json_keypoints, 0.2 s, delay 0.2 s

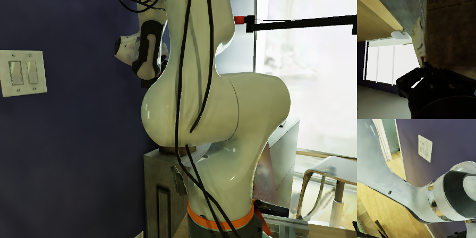R 295 -687 364, -49 -78 -39, 85 -53 0, 4. Camera -85 423 460, 34 -91 -23, -94 -35 0
{"arm": {"points": [353.6, -593.1, 410.3, 284.7, -680.4, 363.6, 305.4, -693.3, 363.5]}}

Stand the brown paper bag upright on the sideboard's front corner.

{"arm": {"points": [337.1, -580.5, 425.8, 269.7, -668.7, 379.3, 286.6, -679.3, 379.2]}}
